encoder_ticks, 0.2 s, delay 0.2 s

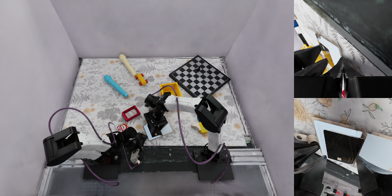R joints 53 111 72 -44 -16 29, 157 5 27, -14 26 -96, 40 -87 -29, 60. L joints -65 65 4 17 13 102, 111 63 11, 11 -73 -67, -9 66 -74, 0. Camera -195 54 953, 53 0 -85, -1 -100 -1
2647,3309,2871,1543,1865,2375,60,1314,2782,2096,2241,2196,3211,0

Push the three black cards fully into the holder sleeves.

2657,3325,2894,1540,1868,2378,60,1315,2786,2097,2238,2198,3212,0
